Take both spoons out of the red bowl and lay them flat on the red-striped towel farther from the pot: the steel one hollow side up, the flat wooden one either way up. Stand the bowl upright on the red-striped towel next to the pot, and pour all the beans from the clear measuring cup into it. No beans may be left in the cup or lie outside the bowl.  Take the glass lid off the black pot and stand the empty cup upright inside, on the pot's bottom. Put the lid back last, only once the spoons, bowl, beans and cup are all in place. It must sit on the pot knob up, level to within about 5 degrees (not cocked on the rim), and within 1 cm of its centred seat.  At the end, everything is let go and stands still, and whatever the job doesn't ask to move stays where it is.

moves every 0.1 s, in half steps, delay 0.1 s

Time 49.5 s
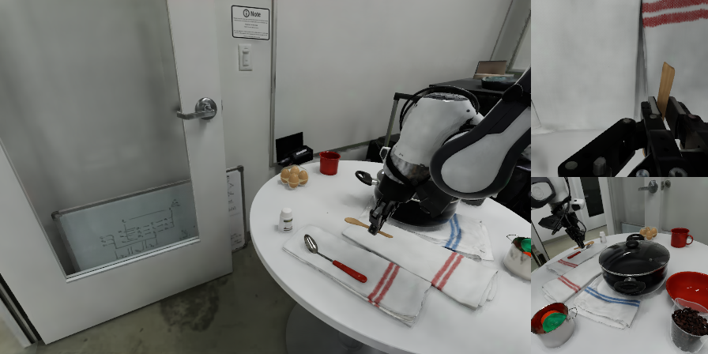C527 R569607381487598512426498433010e634460325

R457554480507488503491
R466546489507488503491
R473538496507490503491
R480534499505492503491
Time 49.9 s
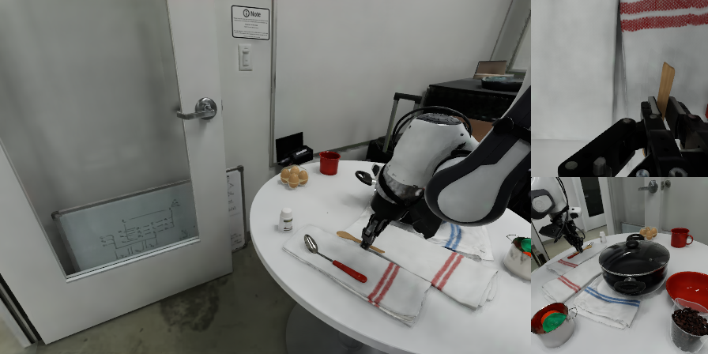C527 R564615377486598514429499429010e630466325

R482528499505492503491
R484522498502494502491
R485522496502494502491
R485520496
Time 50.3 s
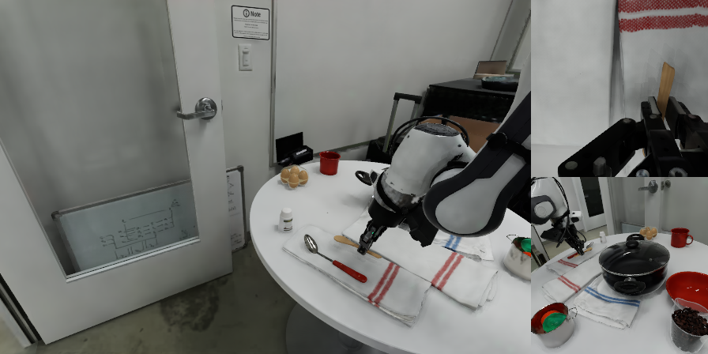C527 R563619377485598515430500428010e628470325

R487522496
R487518496
R488516498
R488510498
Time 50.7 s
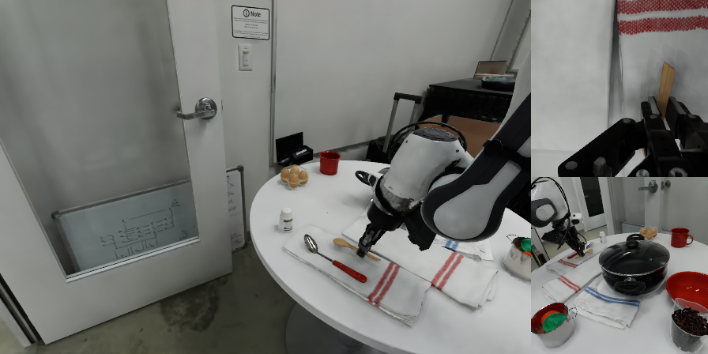C527 R563621377485598515430500428010e627471325

R487508496
R487504496
R489504496
R489504496500496502517
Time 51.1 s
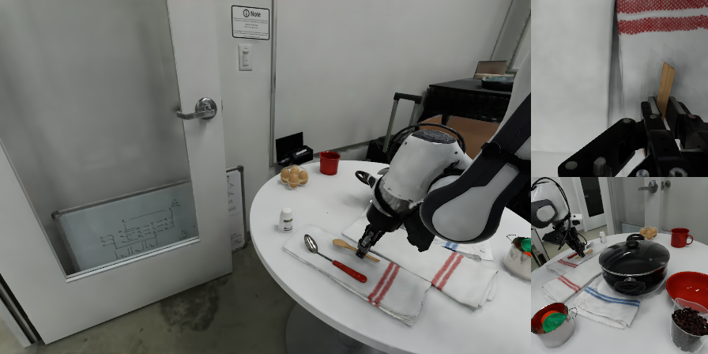C527 R563622378485598515431500428010e627472325

R489504496500496502517
R491504495500496502517
R494504499500498502508
hold
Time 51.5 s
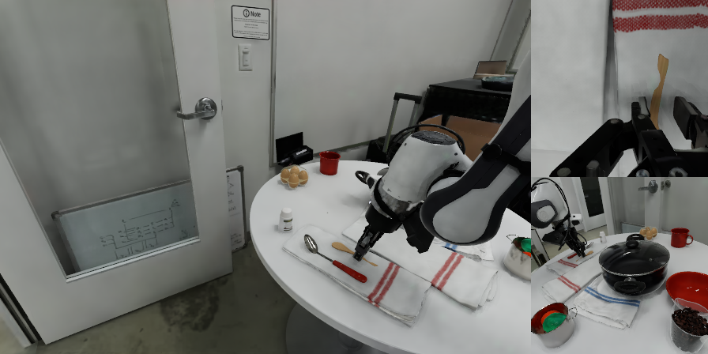C527 R562622377484598515432500427027e627473325

hold
hold
hold
hold
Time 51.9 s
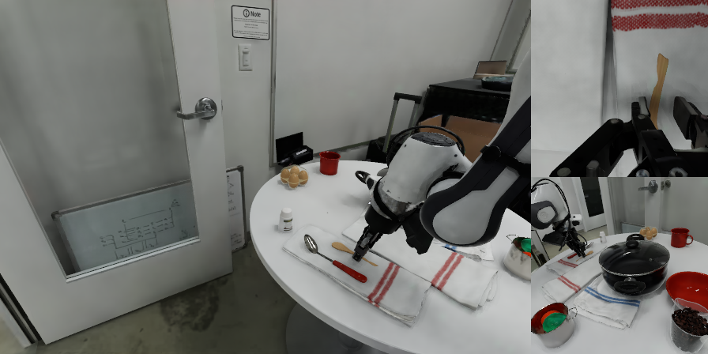C527 R561622377484597515432500427026e627473326

hold
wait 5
R506480501
R509462503498502500500
R526436512496506501500
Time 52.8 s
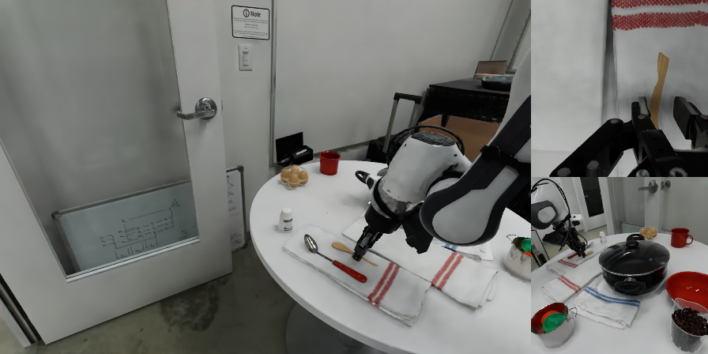C527 R561622377483597515432500427026e627472326

R545414519494510503500
R571402528490514501500
R591398529488514502500
R603402529488512500500
